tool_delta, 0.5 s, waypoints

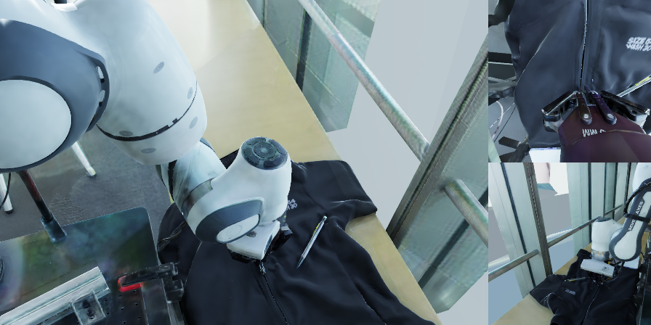R 32 800 422, 1 100 3, 91 -2 41, 14. Camera 836, 0 76 65, 100 0 0

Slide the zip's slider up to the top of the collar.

R703507498501497504486
